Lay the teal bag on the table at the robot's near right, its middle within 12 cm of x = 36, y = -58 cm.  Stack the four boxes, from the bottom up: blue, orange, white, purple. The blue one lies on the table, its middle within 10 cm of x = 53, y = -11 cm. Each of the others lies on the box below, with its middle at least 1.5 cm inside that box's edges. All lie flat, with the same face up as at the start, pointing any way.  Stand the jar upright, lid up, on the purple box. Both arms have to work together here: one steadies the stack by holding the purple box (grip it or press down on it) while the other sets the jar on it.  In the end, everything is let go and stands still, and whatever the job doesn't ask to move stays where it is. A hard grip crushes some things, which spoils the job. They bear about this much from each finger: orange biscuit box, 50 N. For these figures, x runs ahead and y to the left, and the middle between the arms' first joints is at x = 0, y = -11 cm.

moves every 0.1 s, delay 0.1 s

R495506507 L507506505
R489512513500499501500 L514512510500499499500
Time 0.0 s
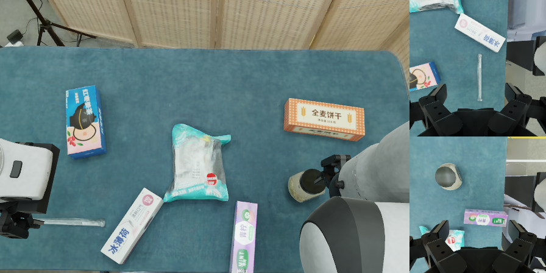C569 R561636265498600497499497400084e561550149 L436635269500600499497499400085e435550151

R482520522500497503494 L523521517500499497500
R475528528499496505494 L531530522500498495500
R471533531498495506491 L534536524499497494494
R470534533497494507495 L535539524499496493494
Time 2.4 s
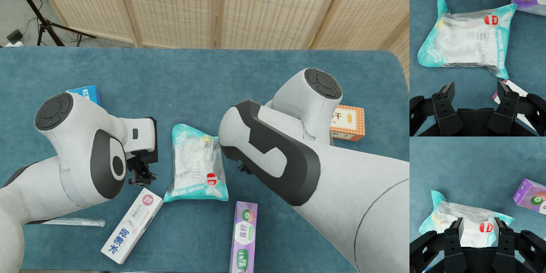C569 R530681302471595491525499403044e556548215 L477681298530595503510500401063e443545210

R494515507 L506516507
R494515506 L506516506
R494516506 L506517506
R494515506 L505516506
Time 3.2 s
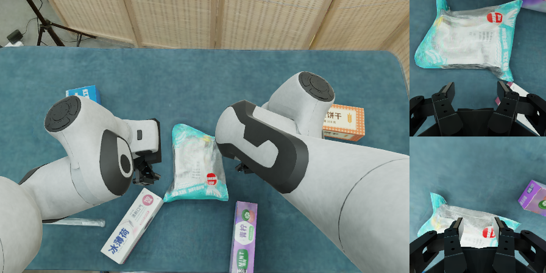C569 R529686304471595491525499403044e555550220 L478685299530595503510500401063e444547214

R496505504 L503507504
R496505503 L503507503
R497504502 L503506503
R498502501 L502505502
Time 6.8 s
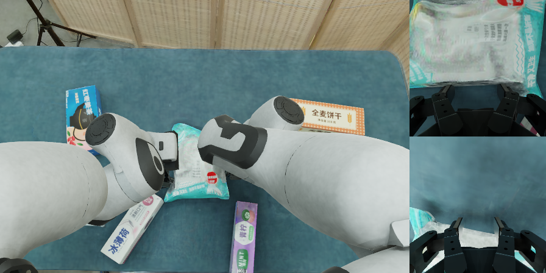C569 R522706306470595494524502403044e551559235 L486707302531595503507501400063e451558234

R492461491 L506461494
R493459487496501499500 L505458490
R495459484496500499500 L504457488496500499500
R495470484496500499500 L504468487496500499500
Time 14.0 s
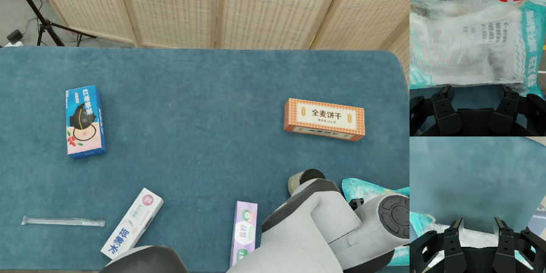C569 R644699265470595490523497403044e588558226 L608701259525597500507498400063e499584221

R506525502504499501500 L519518515503500494500
R506523502504500501500 L517517515503500494500
R507522501504500501500 L516516514503500494500
R507522501503500501500 L515516514503500494500
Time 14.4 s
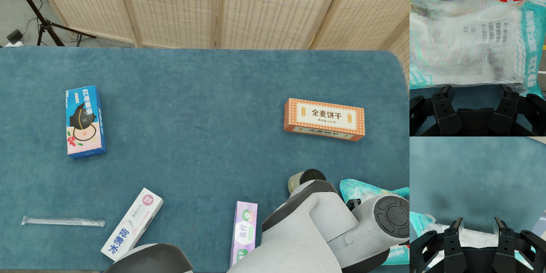C569 R645702265470595490523497403044e589560228 L609705260525597500508498400063e500586222

R508522501503499500500 L514517514503500494500
R508521502503499500500 L514515514503500494500
R508518502504499500500 L514513515503501494500
R507516501504499501500 L513512515503501495500
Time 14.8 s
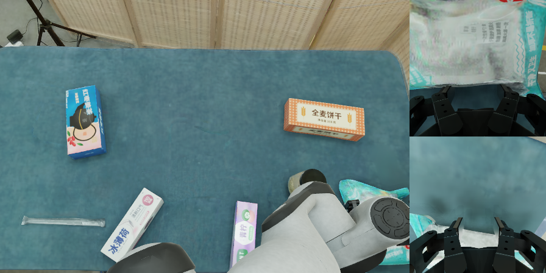C569 R645705265470595490523497403044e590561230 L609707260526597500508498400063e501587222

R507514501504499501500 L513511515503501495500
R506513501504499501500 L513511514503501495500
R506513501503499500500 L512511514503501495500
R505512499 L511510512502501495500
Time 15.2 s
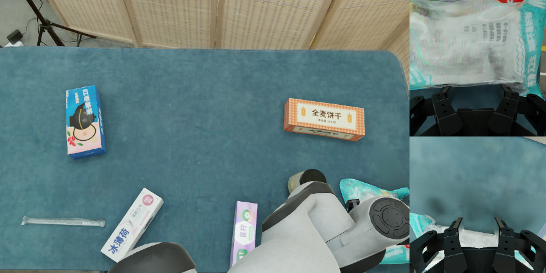C569 R646706266470595491523498403044e591562230 L610707260527596501508499400063e501588222

R503509498 L508508509501501497500
R500505498 L505505507
R498501499 L503503506
R498500499 L502503505
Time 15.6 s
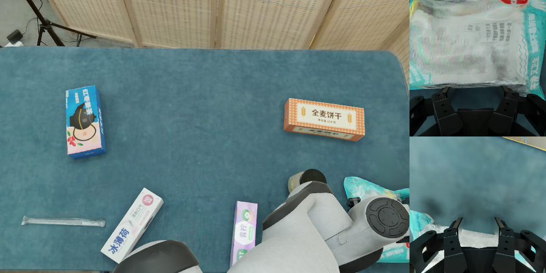C569 R647708266470595493523500403044e593564231 L612709262530595502508500400063e502590223

R498500499 L501503505
R498500499 L501503504
R498500499 L501503504
R498500499 L501503504
R498500499 L501503504
R498500499 L501503504
R498500499 L500503504
R498500499 L500502504
R498500499 L500502504
R504499499 L494502504
R511499499 L488501504
R517498500 L482501503
R524498500 L475500502
R526491500 L471493500
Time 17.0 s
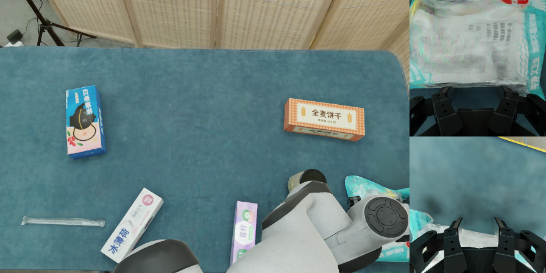C569 R648708266470595493523500403044e593564231 L612709263531595503507501400063e502590223

R529484499 L466486498
R526466499 L467469496
R523449499 L470452494498501503500
R510437501 L469438493498501503500
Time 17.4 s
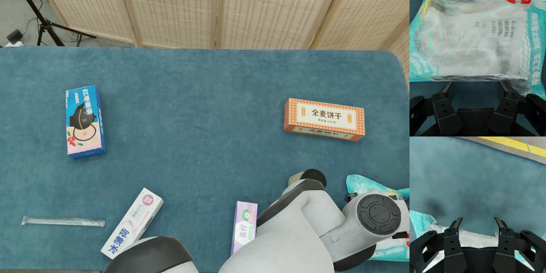C569 R651706267469595493524501403044e594564230 L611706265533594504508502400063e500587224

R498429503 L464433492497501504500
R483438506499502498500 L451443494497501505500
R471451507499503498500 L440455496496500506500
R464464506498503498500 L434468497496500506500
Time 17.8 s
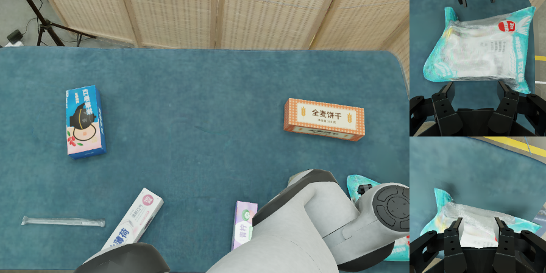C569 R648691270468594494525502403044e589557224 L610687267536593506508504400063e494577222

R461474504497502498500 L429478498495500506500
R461477505497502498500 L428483497495500505500
R463479506498502498500 L428485497495500505500
R464479507498502498500 L427486497496501504500
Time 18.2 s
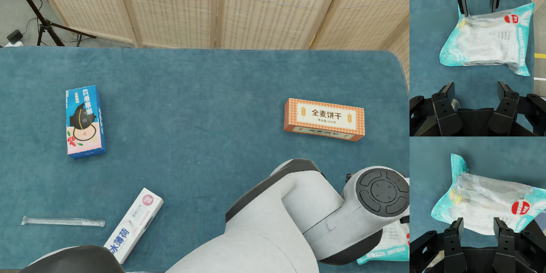C569 R634686274466594493525502403044e583552219 L598679272535593506510503401063e485568221

R466480508499503497500 L428487496497501504500
R466481508499503497500 L428489496497500503500
R466482509499503496500 L428490496497500503500
R466483510500503496505 L428492497497500502500
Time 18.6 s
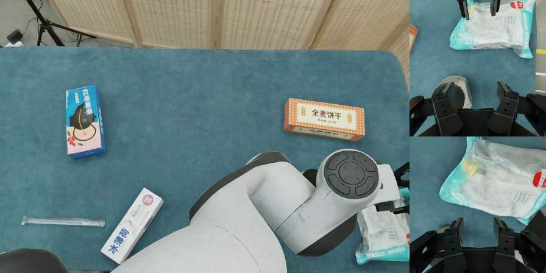C569 R621683278464593492525501403044e579550216 L585674276535594505510502401063e477561220

R466484511500503496505 L428494497498500502500
R467485512500503496500 L429495497
R467486514501503496500 L429496497
R467487515501503496500 L430497496498499502500
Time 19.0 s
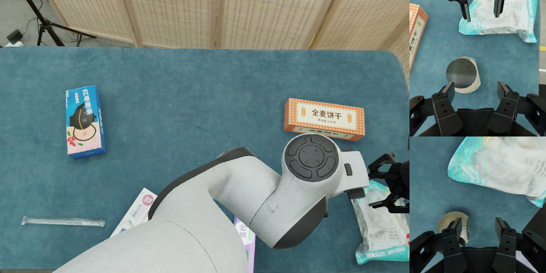C569 R607681282464593490526500403049e575548212 L572672281535593505511502401063e469556219

R466488516502504496500 L430498496
R465489517502504497500 L431499496498499501504
R465489518502505497500 L431500495
R465489518502505498506 L431500495
